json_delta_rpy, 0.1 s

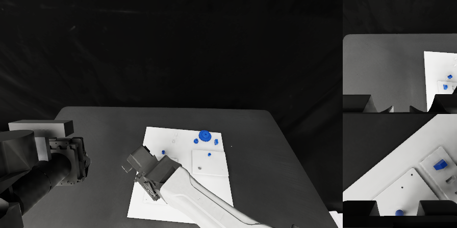R 299 47 49, 18 18 -97, 70 -71 0, 14. L 341 248 235, 76 -1 -64, -2 -100 0, 27. Camera 187 33 632, 63 -6 -77, -5 -100 4

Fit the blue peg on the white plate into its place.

{"right": {"position": {"x": 2.8, "y": 2.3, "z": 2.5}, "rotation": {"roll": 0.5, "pitch": -0.4, "yaw": 0.0}, "grip": 0.46}, "left": {"grip": 0.36}}
